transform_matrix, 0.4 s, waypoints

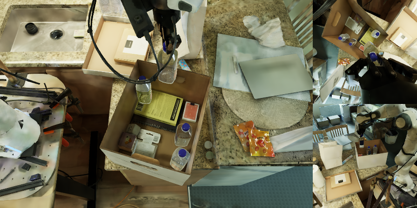R 566 137 459, 6 0 -100, -29 96 -2, 30. Camera 499 -314 976, 3 45 -89, 100 -7 1
matrix: -0.955 -0.289 0.061 0.566 -0.289 0.957 -0.001 0.137 -0.058 -0.019 -0.998 0.459; gripper: 0.030

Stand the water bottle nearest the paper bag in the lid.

matrix: -0.958 -0.286 0.036 0.527 -0.285 0.958 0.011 0.262 -0.038 0.001 -0.999 0.521; gripper: 0.000
